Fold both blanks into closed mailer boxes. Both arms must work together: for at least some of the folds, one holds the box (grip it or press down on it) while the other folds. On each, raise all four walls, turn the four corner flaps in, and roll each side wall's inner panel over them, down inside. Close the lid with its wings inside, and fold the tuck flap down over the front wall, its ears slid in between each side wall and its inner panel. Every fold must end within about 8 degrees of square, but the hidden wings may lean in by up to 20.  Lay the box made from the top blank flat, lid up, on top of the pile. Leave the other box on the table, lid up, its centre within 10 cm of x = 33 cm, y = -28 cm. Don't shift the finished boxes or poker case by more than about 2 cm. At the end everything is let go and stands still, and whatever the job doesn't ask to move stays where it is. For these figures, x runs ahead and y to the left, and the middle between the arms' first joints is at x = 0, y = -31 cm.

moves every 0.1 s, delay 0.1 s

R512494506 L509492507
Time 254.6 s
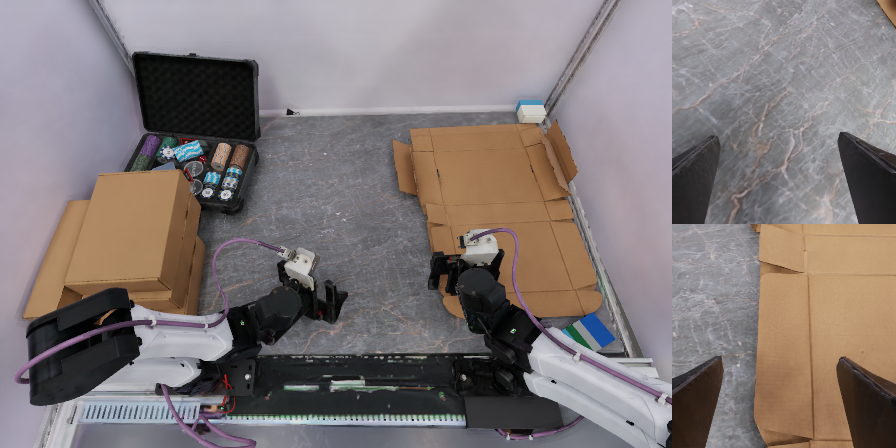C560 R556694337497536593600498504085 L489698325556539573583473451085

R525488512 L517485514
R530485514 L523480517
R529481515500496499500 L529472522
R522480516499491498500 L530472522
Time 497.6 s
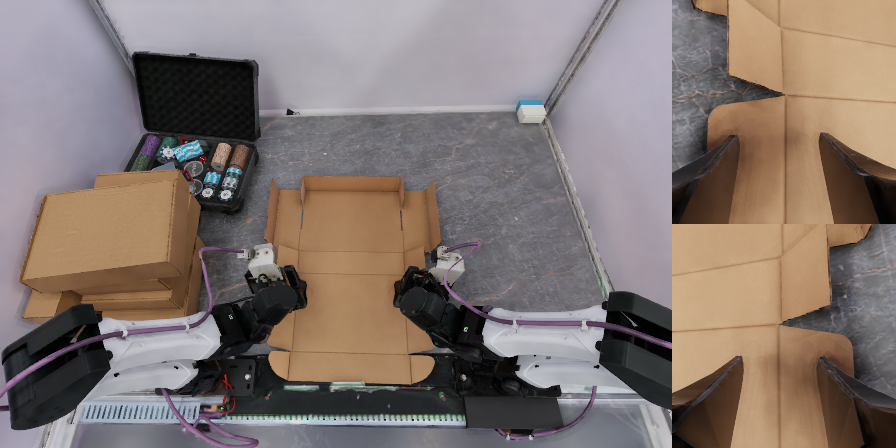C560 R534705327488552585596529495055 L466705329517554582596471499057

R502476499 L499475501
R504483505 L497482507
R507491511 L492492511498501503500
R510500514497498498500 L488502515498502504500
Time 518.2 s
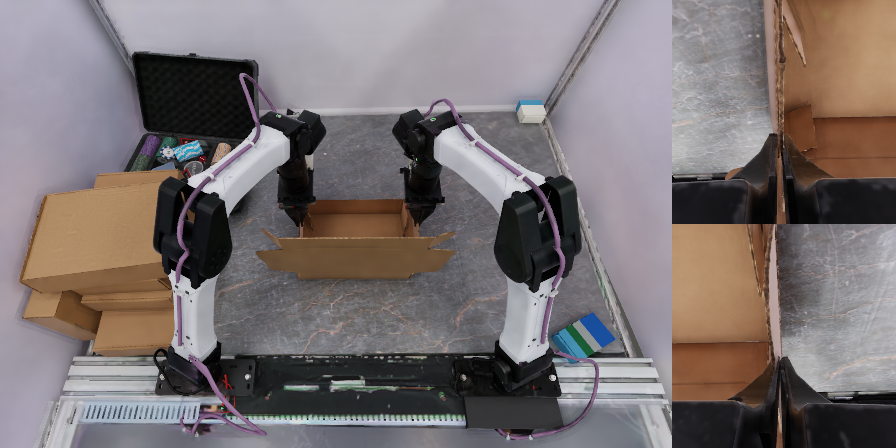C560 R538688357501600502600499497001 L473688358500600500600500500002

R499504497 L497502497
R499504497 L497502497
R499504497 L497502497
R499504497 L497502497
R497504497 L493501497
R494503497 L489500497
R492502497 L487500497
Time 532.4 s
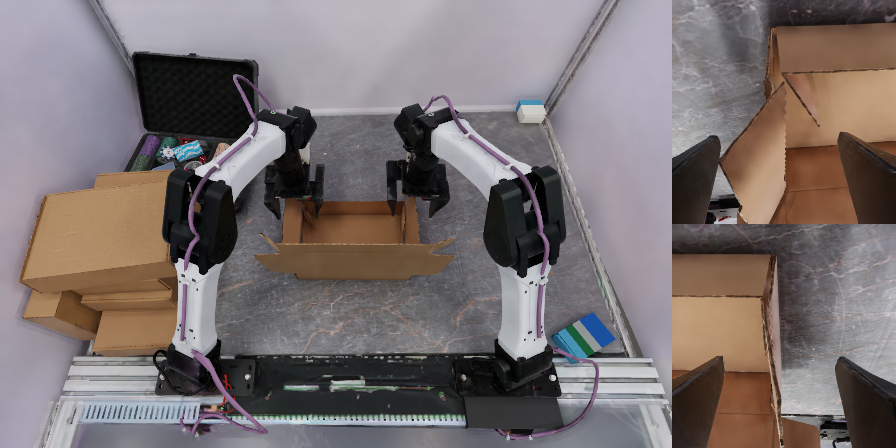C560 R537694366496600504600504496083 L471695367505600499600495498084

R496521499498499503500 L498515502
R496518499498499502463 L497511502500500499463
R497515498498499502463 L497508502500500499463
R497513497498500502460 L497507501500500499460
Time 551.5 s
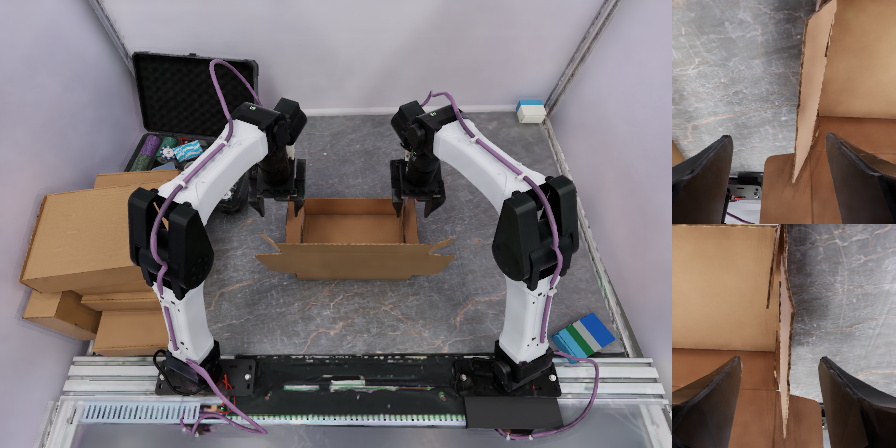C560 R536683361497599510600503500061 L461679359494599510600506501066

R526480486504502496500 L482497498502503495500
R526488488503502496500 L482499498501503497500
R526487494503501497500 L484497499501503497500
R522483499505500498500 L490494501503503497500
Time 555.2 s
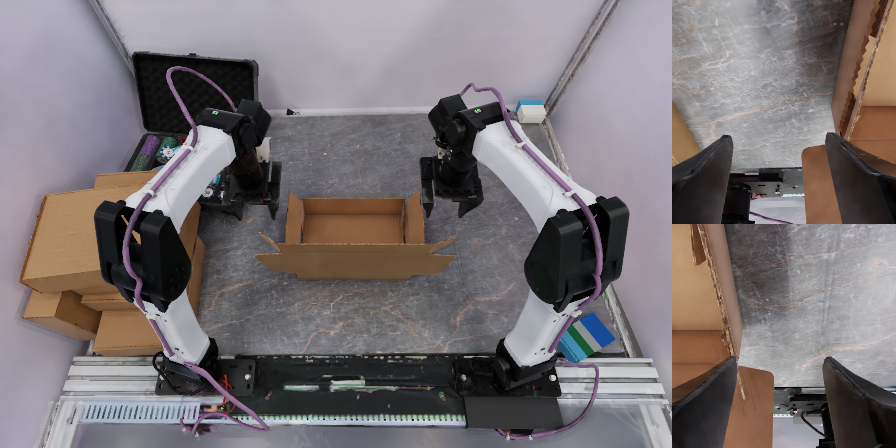C560 R551677356500599512600500498064 L451679358499600509600501499066

R502535498492501500500 L510532502493500500500
R484528501492500501500 L520523501492500500500
R470521501493500502500 L528514499493500499500
R458512501495501503500 L540503498495500499500
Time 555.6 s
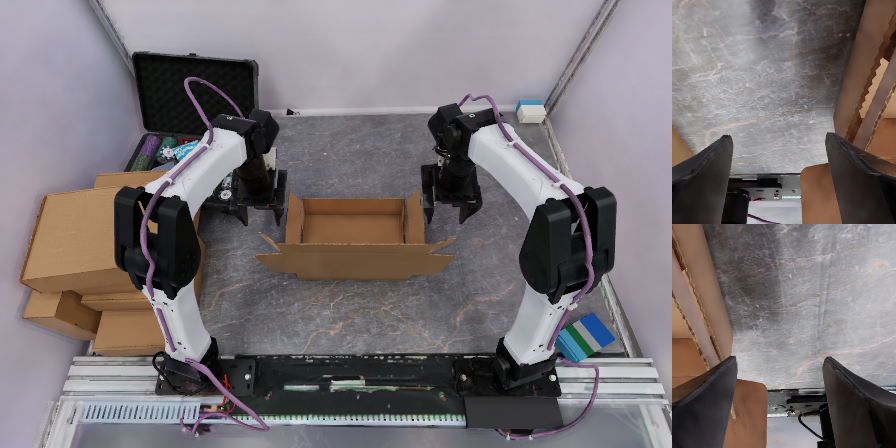C560 R552685356503600504600497497064 L452688358497600502600503498066

R449502501497501503500 L547494501497499498500
R452506499498502503500 L544499499498498498500
R462514496497503503500 L537506496498497499500
R475516494497504502500 L524509493497497500500
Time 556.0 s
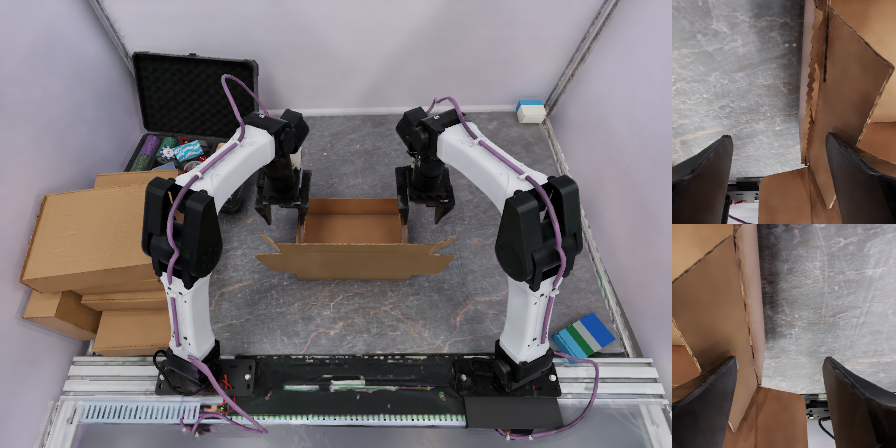C560 R539688357502600502600498500064 L465690360498600500600501496066

R483517497498504503500 L518511496499497500500
R486517499500503503500 L514511500500497499500
R487518498500502503500 L513511501501497499500
R488518496499502502500 L511511500
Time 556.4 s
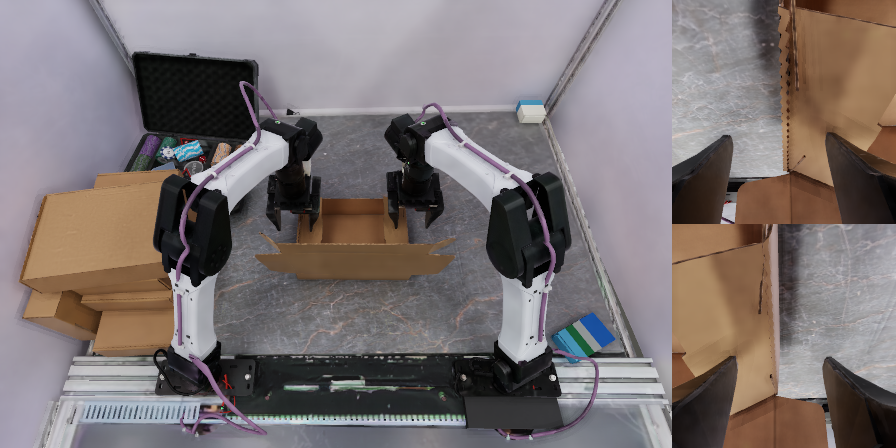C560 R535692357502600502600498498064 L470693358498600498600502497066

R491517495498502502500 L508513498
R493515496498502502500 L506513497
R495514495 L504514497
R496514495 L504513497
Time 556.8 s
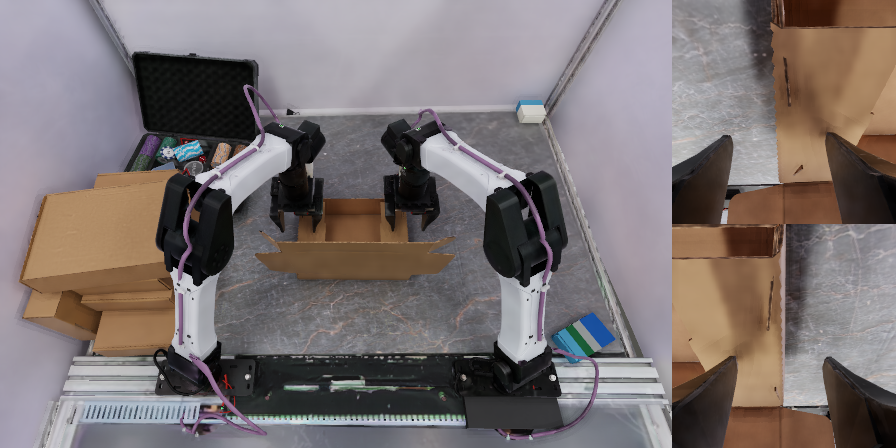C560 R534695358502600502600498498064 L471696359498600498600502498066

R496514495 L503514497
R496513495 L503513497
R496510495 L502510497
R496508495 L502507498
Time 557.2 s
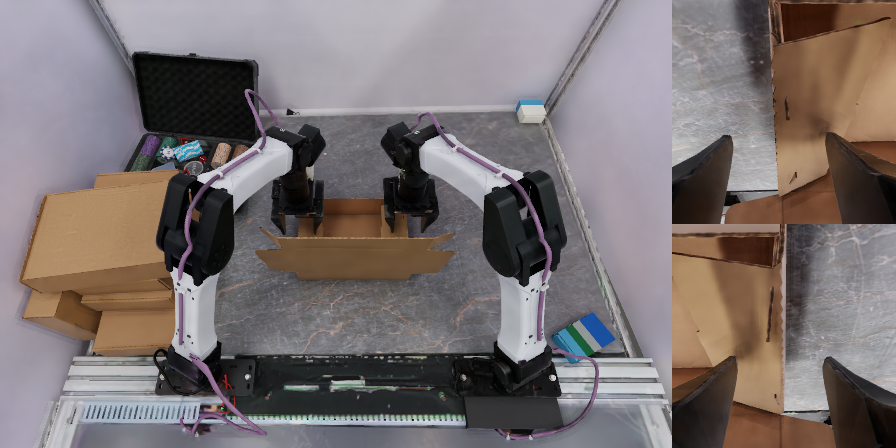C560 R534697358502600502600498498064 L471698358499600498600501498066

R497507495 L502504498
R497506494 L502502497
R497506494 L502502497
R497505495 L501502497
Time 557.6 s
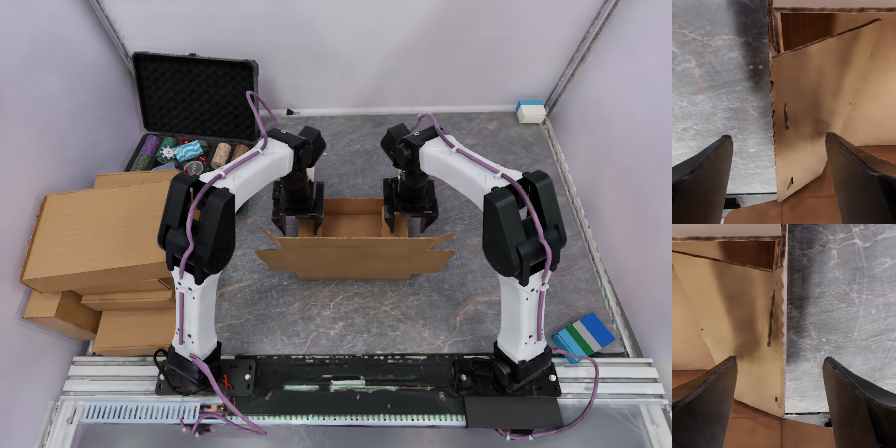C560 R534699357501600501600499497064 L472699359499600498600501499066

R497503497 L501501497
R498501499 L500501498
hold
hold
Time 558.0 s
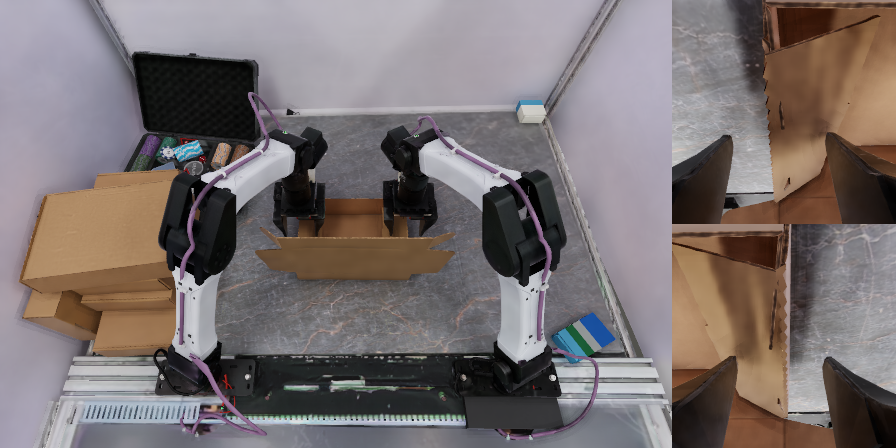C560 R533699356500600500600500496064 L472700358499600498600501499066

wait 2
R501505500 L499506500
R503509500 L497510500
R503510499 L497510500
R505510500 L496509502
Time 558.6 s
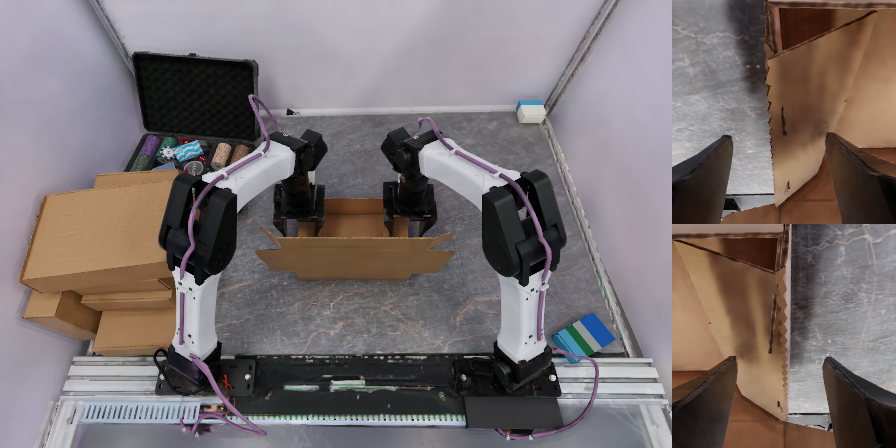C560 R533700356500600500600500496064 L472701357498600497600502499066

R506508502 L495507504
R507507503 L493507504
R508507503 L492507504
R508505504 L493504505
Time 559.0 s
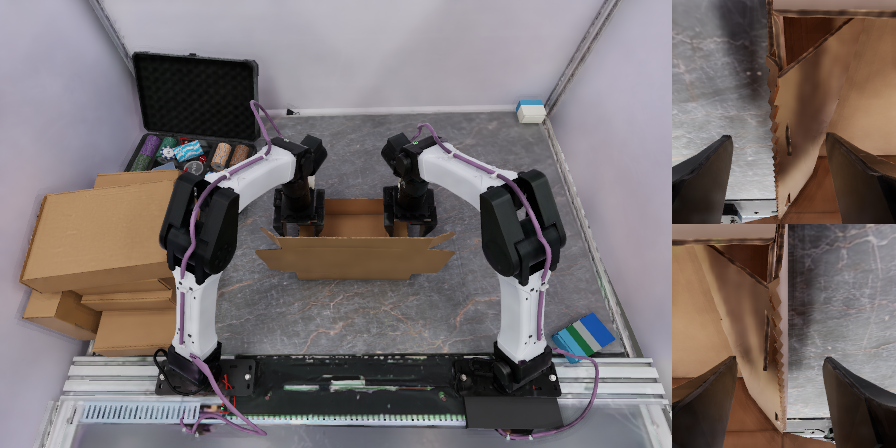C560 R534703355500600499600500496064 L471704356498600497600502499066

R505502504501499500461 L497500506502501499460
R500499504501499500461 L500498507502501499460
R500498504501499500460 L500497506501501499460
R500498504501499500472 L499497505501501499473
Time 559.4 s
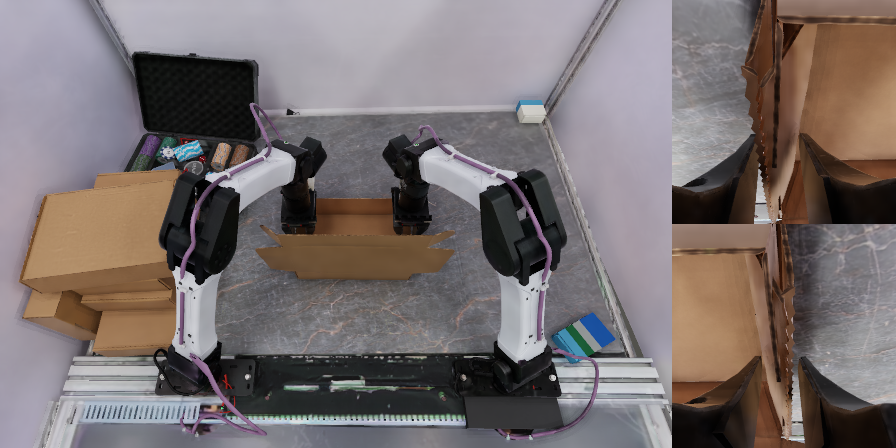C560 R534705355500600499600500496024 L471706356499600497600501499024

R502498504501499500476 L498497505501501499477
R502497504502499500490 L498496506502501499491
R501497504501500500493 L499496506502500499494
R501497504501500500493 L499496506502500499494
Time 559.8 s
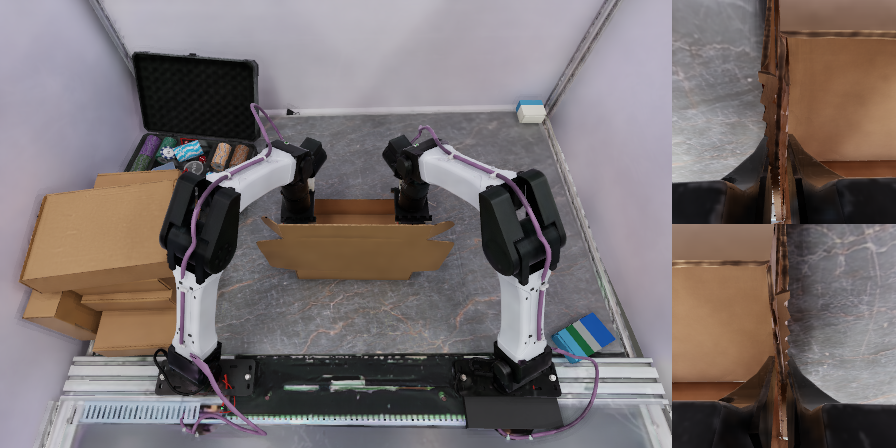C560 R534705355500600499600500497008 L471706356498600497600502498008

R501497504501500500493 L499496505502500499494
R501497504 L499496505
R500497504 L499496505
R500497503 L499496505
R500497503 L499496504
R500497502 L500496504
R500498501 L501497503
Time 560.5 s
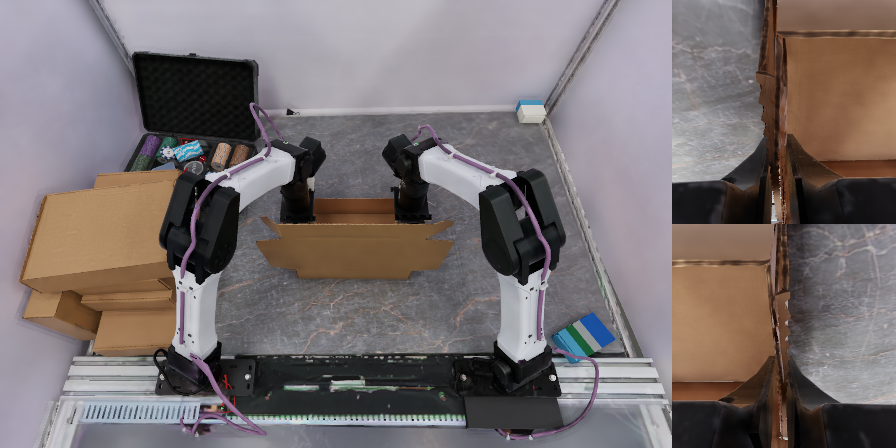C560 R534704356500600500600500497008 L471706357498600497600502497008

L501497502
L501497501
L501497501
L501497501
L501498501
L501498501
L501498501
L501498500
L501498500
L501498500
L501498500
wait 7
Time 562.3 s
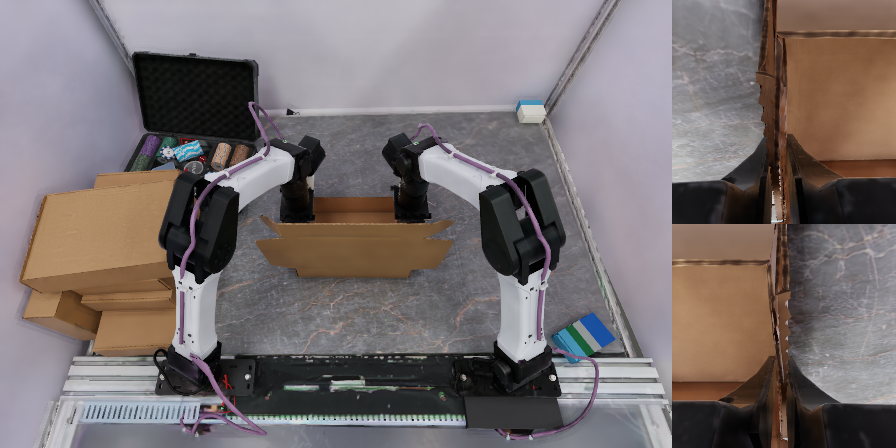C560 R534704356500600500600500497008 L471705357499600498600501497008

hold
hold
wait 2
L500501500499499500527
L500501500499499500527
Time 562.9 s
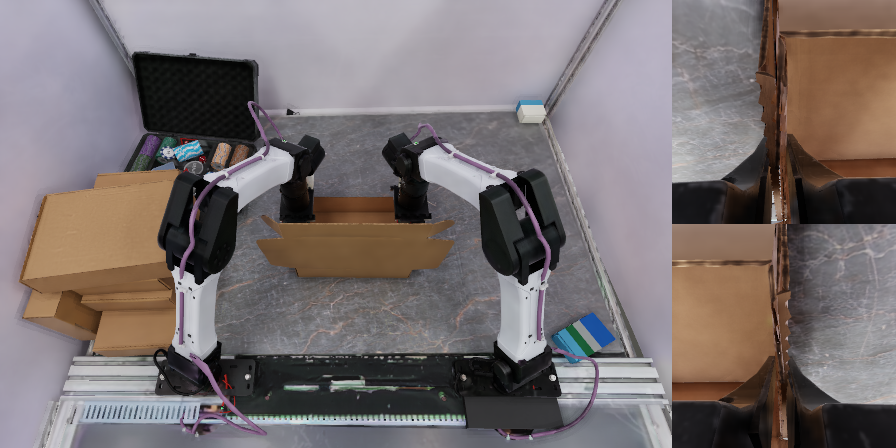C560 R534704356500600500600500498008 L471705357499600498600501498009

L500501500500500500524
L498502499
R499500502 L498503498499503501500
R499500502 L497503497498503501500
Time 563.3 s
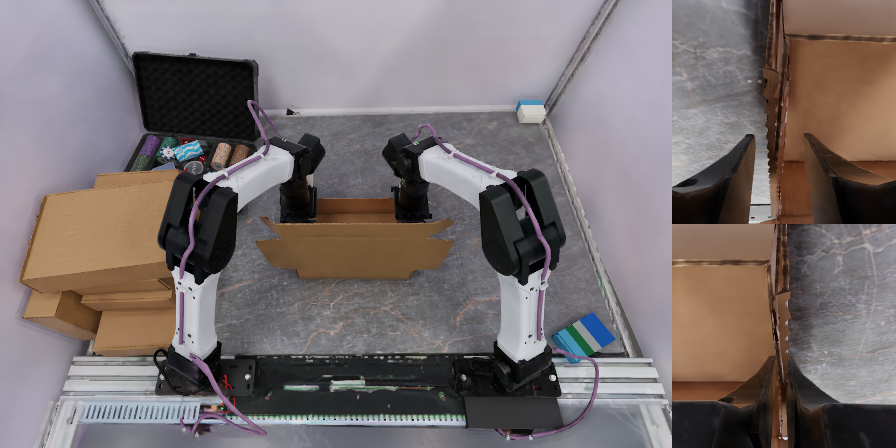C560 R534704356501600499600499497008 L471704358499600499600501501034

R499500502 L498503497499503501500
R499500502 L498485498499503501500
R499500502 L497467499499503501500
R499500502 L490451497503502496500
R499500502 L481443494507501492500
L470454485509500491467
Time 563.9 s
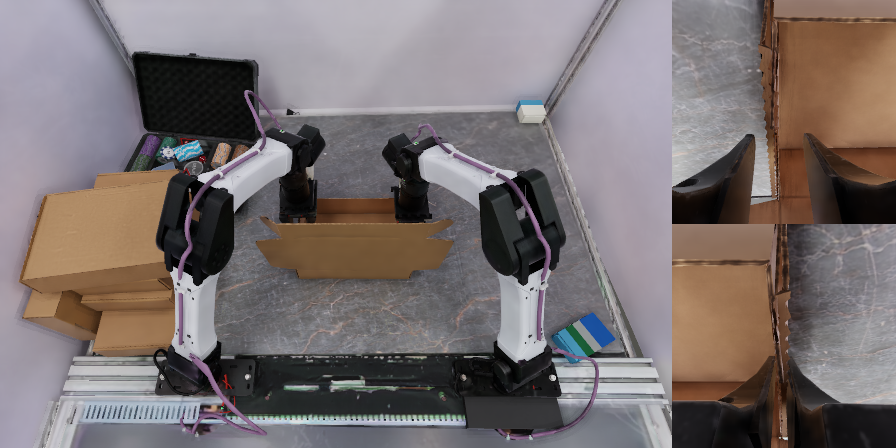C560 R534704356501600499600499497008 L471694360503600504600497499034

R499500502 L464471480508500492467
L465490478507501492478
L470501482507502492500
L475505483509502491500
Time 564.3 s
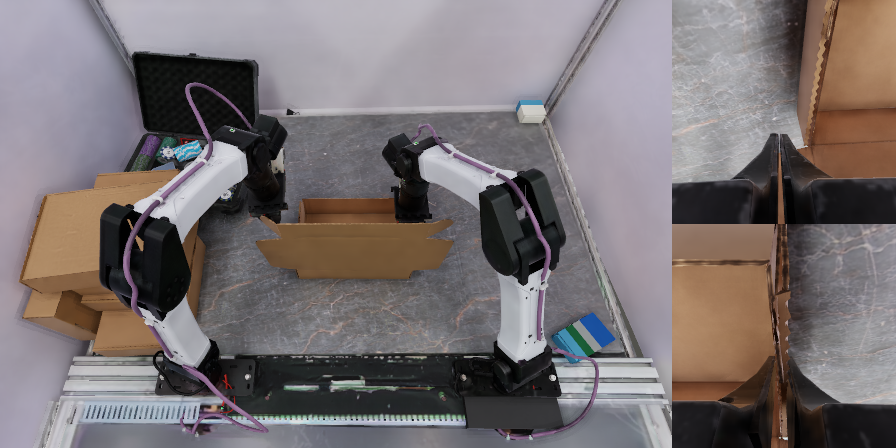C560 R534704356501600499600499497008 L459684354509599512600491502000

L481503482511501490500
L485503480513501490500
L487503480513501490500
L491507475513501490500
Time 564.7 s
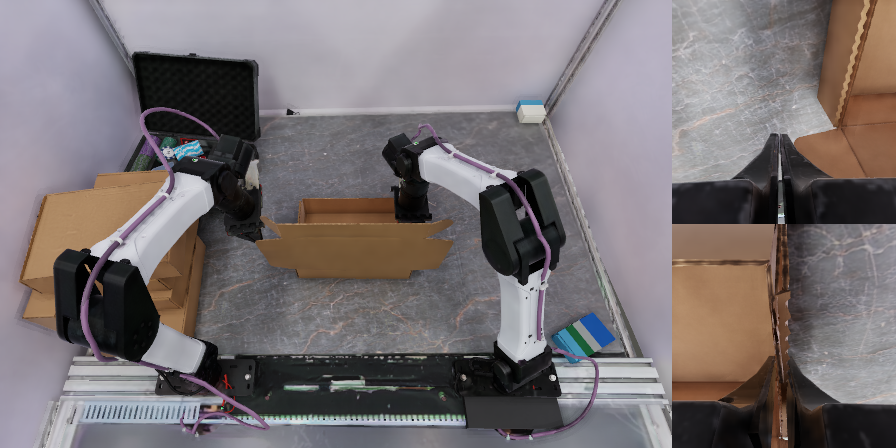C560 R534704356500600499600500497008 L451683345516596522598483503000

L495511470512500490500
L499514465512500490500
L502511476509500491500
L505509476506500494500
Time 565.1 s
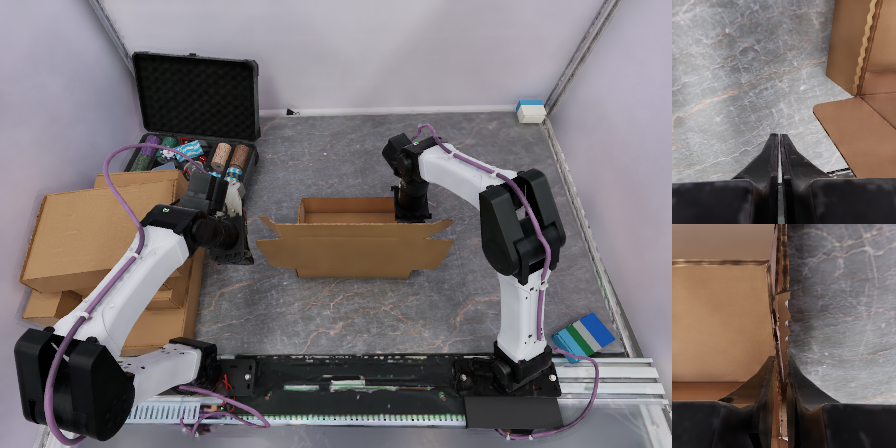C560 R534704356500600500600500497008 L447685333523591535597475501000

L507508473502500496500
L508510469499500497500
L517509470497500498500
L523510475495499499500
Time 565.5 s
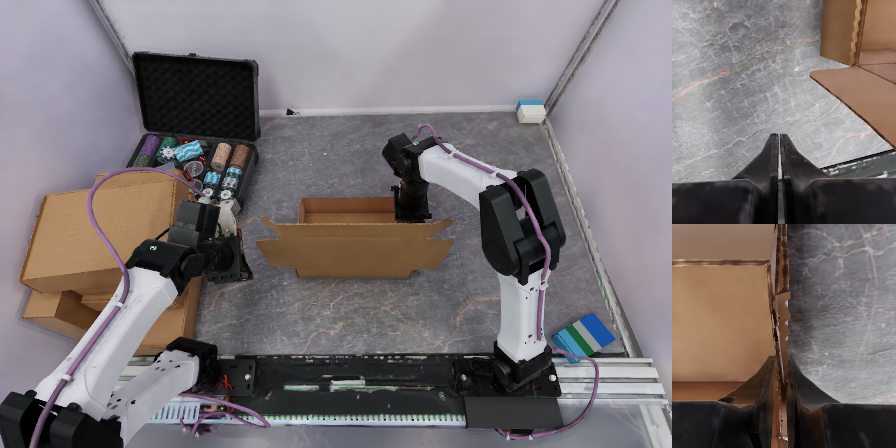C560 R534704356500600500600500497008 L448685326528586542595470498000

L532513486493498501500
L535514497493496501500
L525512514494494498500
L517506530496493494500
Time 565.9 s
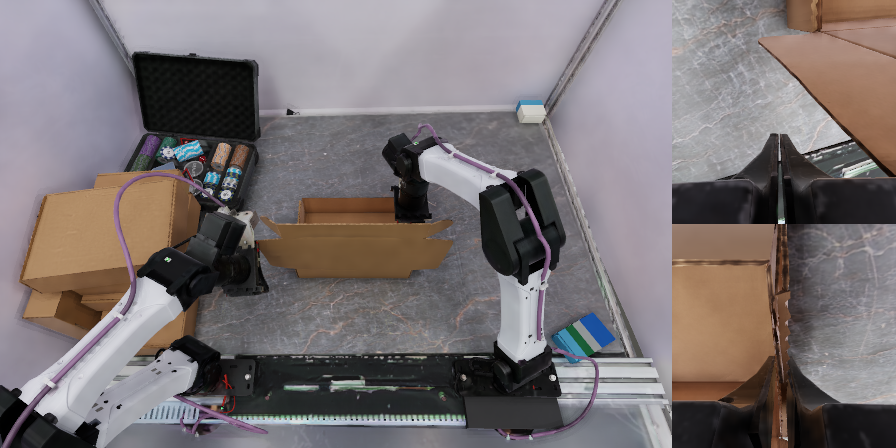C560 R535704356501600500600499498008 L457686319530588537595470494000

L510500540498495488500
L509493545500497483500
L513493540500502481500
L517495532500506481500
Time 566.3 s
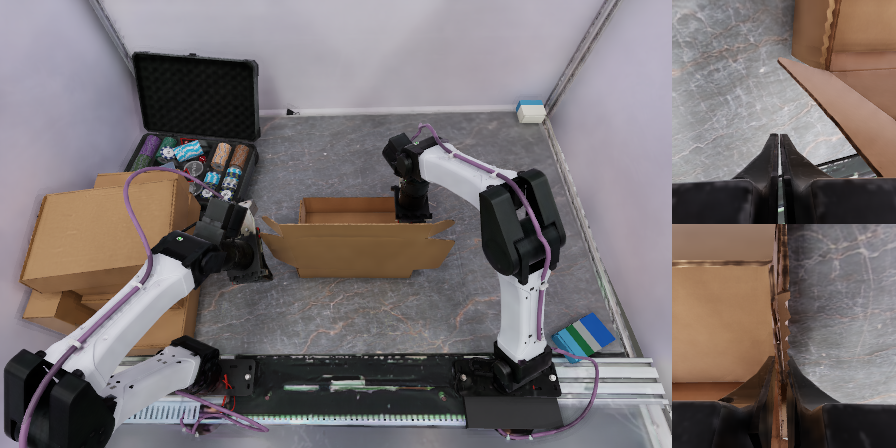C560 R535704356501600500600499498008 L457688330534587535592462506000

L520495527500508481500
L520494526500508480500
L521494523500507482500
L521494520500507483500
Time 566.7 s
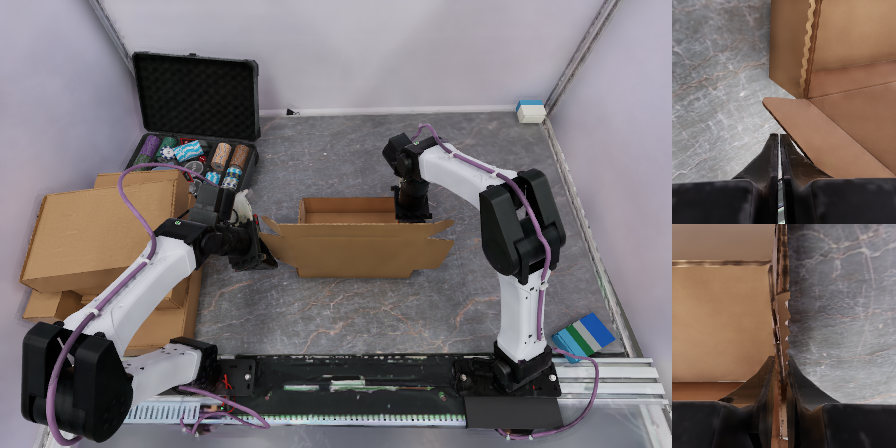C560 R535704356501600500600499498008 L460688335546583531586450506000

L523495516501507485500
L521495515501506485500
L521495514501504489500
L521496512501503492500
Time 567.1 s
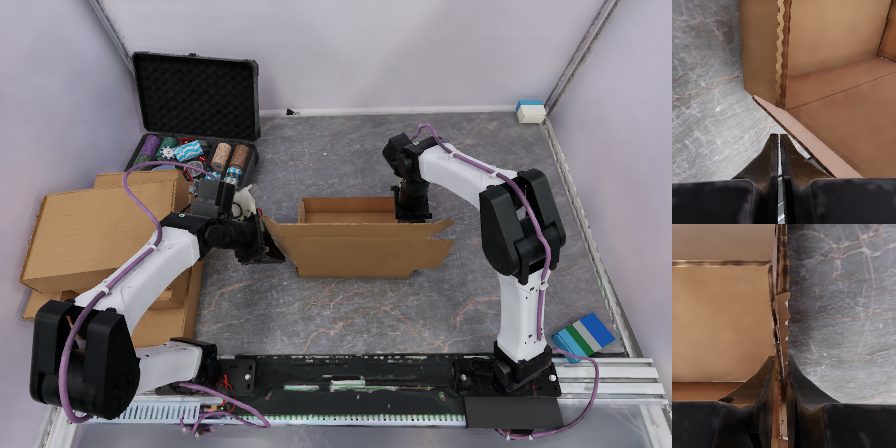C560 R535704356501600500600499498008 L464688337556578528580440503000

L520496510501502494500
L517497509500502495500
L517498508500501496500
L517499508499501496500
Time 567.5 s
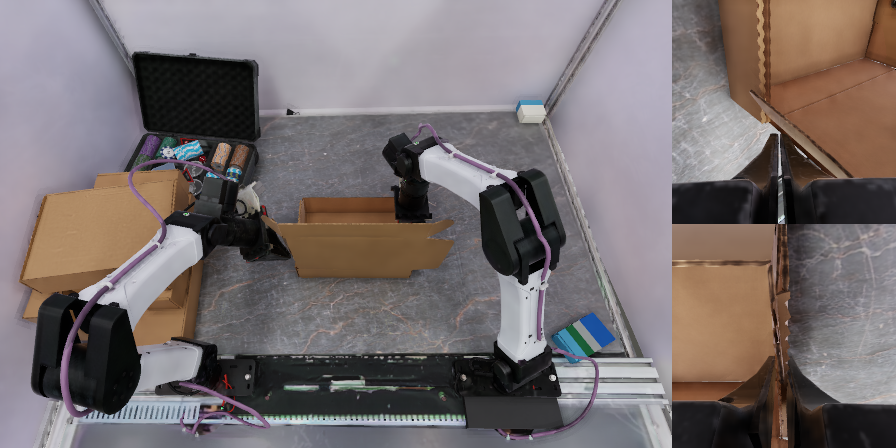C560 R535704356501600500600499497008 L467687339559576529579438502000

L519499507499501496500
L518500507499501497500
L514500508
L511500508
